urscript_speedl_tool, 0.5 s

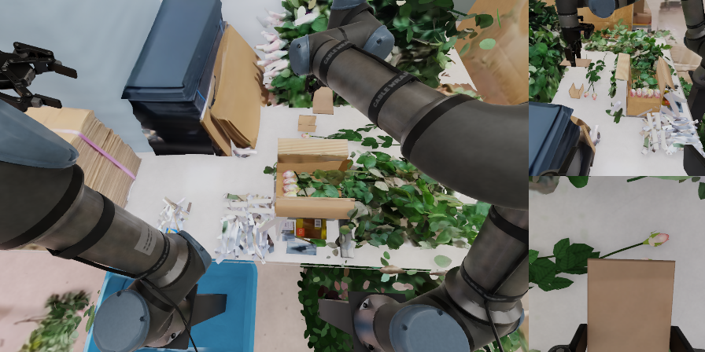R 191 589 604, 0 100 0, -100 0 10, 74. L -416 326 378, 86 50 3, 4 -1 -100, 88. Camera 761, -2 89 46, 100 3 0

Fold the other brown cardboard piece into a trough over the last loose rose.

speedl(in_tool([-0.033, -0.041, 0.065, 0.00, 0.00, -0.01]), a=5) # right
rq_move(103) # right
speedl(in_tool([0.000, 0.000, 0.000, 0.00, 0.00, 0.00]), a=5) # left
rq_move(0) # left
